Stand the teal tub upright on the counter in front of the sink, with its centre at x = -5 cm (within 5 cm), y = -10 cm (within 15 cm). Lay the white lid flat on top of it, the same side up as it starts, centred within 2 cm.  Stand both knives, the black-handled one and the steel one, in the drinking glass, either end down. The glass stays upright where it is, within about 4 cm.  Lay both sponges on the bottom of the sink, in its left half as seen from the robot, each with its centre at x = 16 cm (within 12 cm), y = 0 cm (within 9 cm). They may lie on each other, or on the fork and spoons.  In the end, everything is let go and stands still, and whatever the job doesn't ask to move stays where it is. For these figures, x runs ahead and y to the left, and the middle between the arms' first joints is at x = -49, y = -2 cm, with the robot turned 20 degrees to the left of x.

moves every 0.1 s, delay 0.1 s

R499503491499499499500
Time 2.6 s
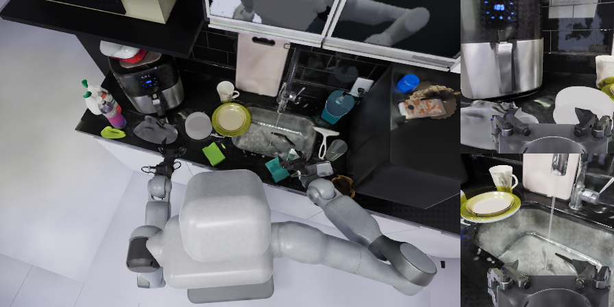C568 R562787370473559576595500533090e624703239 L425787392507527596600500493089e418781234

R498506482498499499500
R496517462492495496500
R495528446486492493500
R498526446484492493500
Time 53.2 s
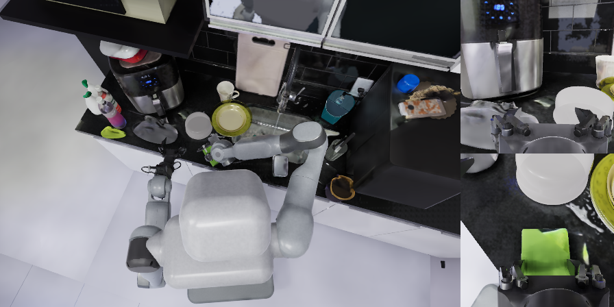C568 R471811379478592533583500555068e569701346 L425787392507527596600500493089e418781234

R502502499500500500460
R502502499500500500460
R502494499
R502485500
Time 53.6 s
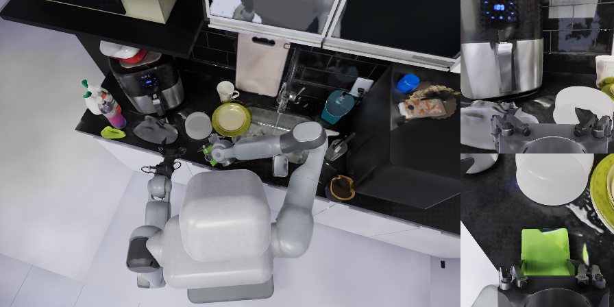C568 R471811378478592533583500555068e570700346 L425787392507527596600500493089e418781234

R502472502
R501462504
R500473504
R498488504e499489500
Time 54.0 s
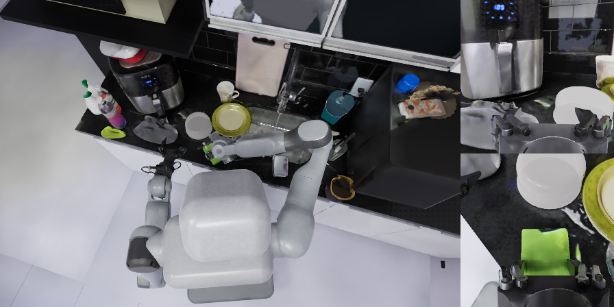C568 R472802378478592533583500555068e571696345 L425787392507527596600500493089e418781234

R499497501e497494501
R499498501
R499498501
R499499500
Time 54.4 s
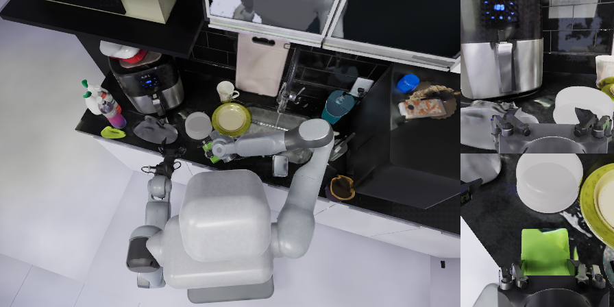C568 R472800379478592533583500555068e573694344 L425787392507527596600500493089e418781234

R499499500
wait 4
R504496501
R508493501
R530489505503498501490
R548487508505496502490
R566491512505496502490
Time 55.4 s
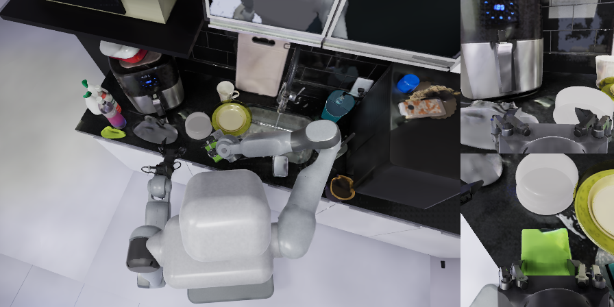C568 R478797379475590535581499559068e579692341 L425787392507527596600500493089e418781234

R569493514505496502490e562485455
R571498515504496502490e555485453
R569500517504496501490
R567505520502496500490
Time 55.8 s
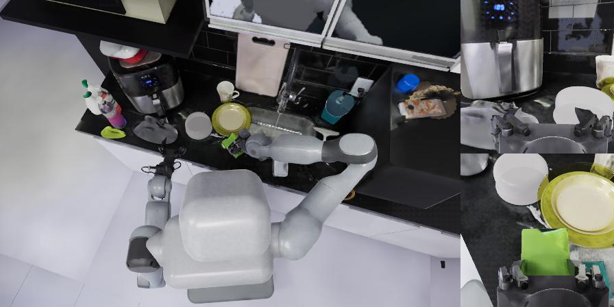C568 R505794385468586539573497568068e602687323 L425787392507527596600500493089e418781234

R564509521501496500490
R558516526500496499490e514493480
R553522525498496497490e502490495
R543529528497495495490
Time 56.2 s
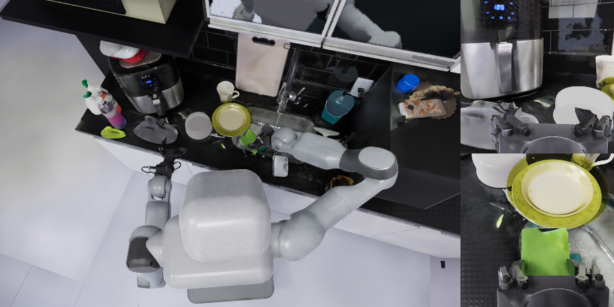C568 R526800393465587535567497574068e610687315 L425787392507527596600500493089e418781234

R532534528496495496490
R520545526495495495490
R512552524495496495490e463511541
R501559520496497496490e460520541
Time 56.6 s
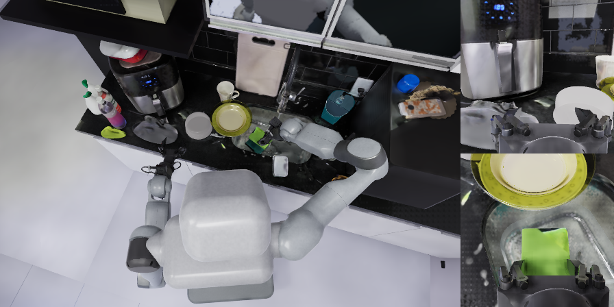C568 R535815404466590528561498579068e602689324 L425787392507527596600500493089e418781234

R498564518497498496490
R495564511497498498490
R493559508
R496545503
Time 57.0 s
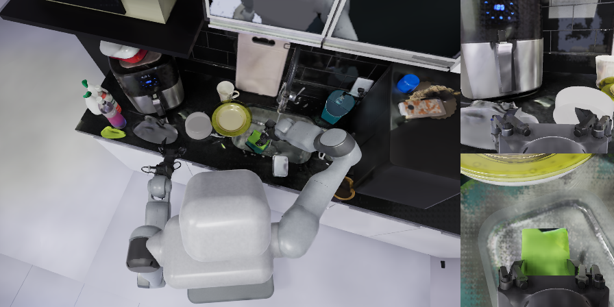C568 R534838410468591525559499581068e589699335 L425787392507527596600500493089e418781234

R497533500
R498520501
R498514501
R499507501500501500522
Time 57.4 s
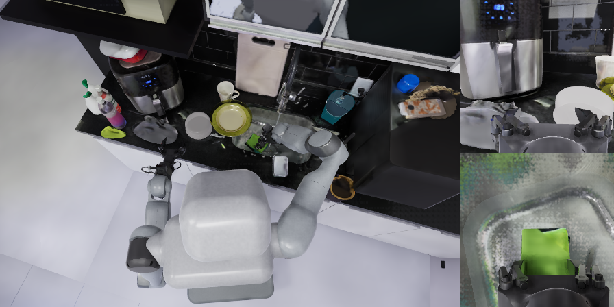C568 R533848410468592524559499581068e584707338 L425787392507527596600500493089e418781234

R499503500500501500522
R500500501500500500518
R500500500500500500505
hold
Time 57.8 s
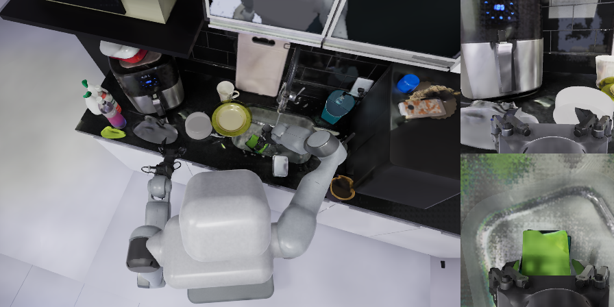C568 R533848410469592524559499581088e584707338 L425787392507527596600500493089e418781234

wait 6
R502490498
R504480496
R505464497
R506455495
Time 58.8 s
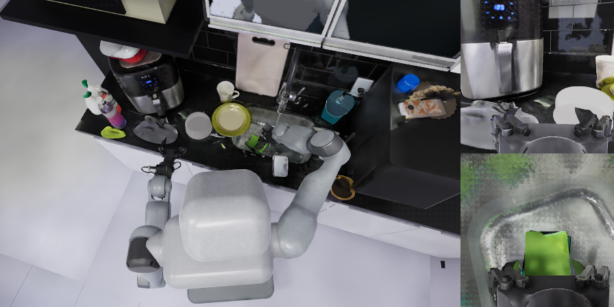C568 R533843409469592524559499580088e587704337 L425787392507527596600500493089e418781234

R502445493
R499441491
R497442491
R497445493
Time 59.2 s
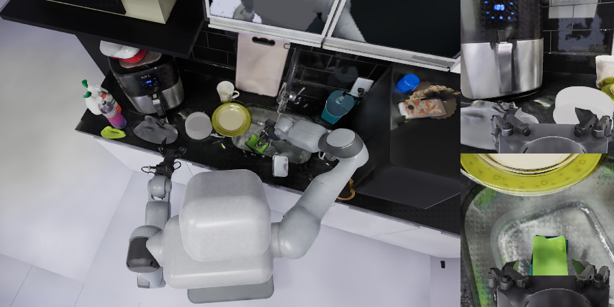C568 R533820404469592524559499581088e596690330 L425787392507527596600500493089e418781234

R498458495
R498469497
R500485498e500486496
R501495500e497490500
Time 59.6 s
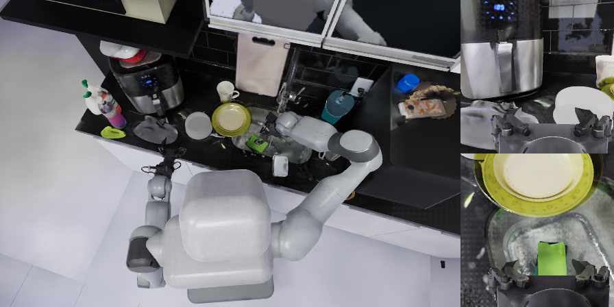C568 R532808402468592524559499580088e600683325 L425787392507527596600500493089e418781234

R502500500
hold
hold
hold
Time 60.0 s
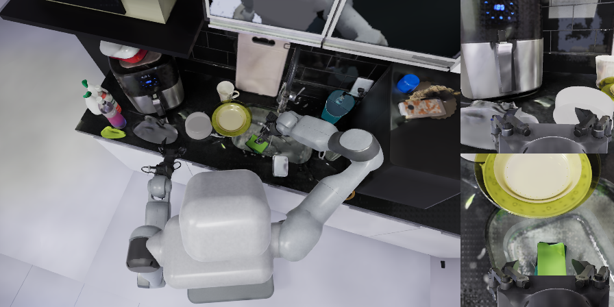C568 R532808402469592525560499580088e599681325 L425787392507527596600500493089e418781234

hold
hold
hold
hold
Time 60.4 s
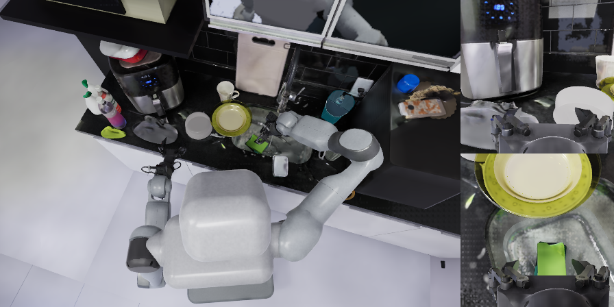C568 R532808402469592525559499580088e599681325 L425787392507527596600500493089e418781234

hold
hold
hold
hold
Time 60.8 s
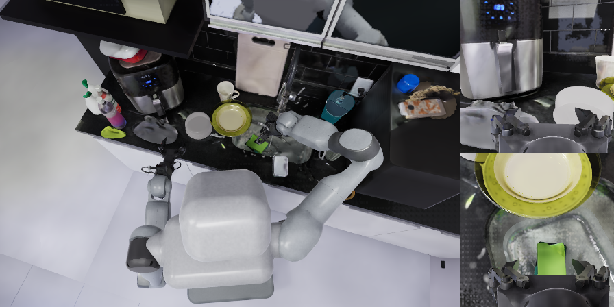C568 R532808402469592525559499580088e599681325 L425787392507527596600500493089e418781234

hold
hold
hold
